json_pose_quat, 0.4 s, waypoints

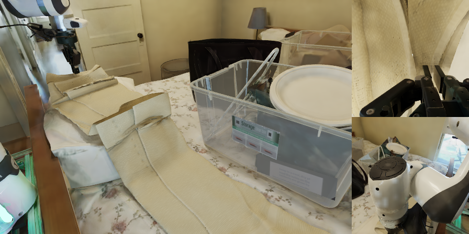R 309 458 249, -1 1 -100, -21 98 1, 12. Camera 185 -547 539, 45 74 -51, 84 -54 -4
{"arm": {"position": [0.309, 0.458, 0.249], "rotation": [0.003, 0.103, -0.995, -0.003], "gripper": 0.012}}

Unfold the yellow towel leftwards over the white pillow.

{"arm": {"position": [0.308, 0.521, 0.233], "rotation": [0.001, 0.105, -0.994, 0.001], "gripper": 0.000}}
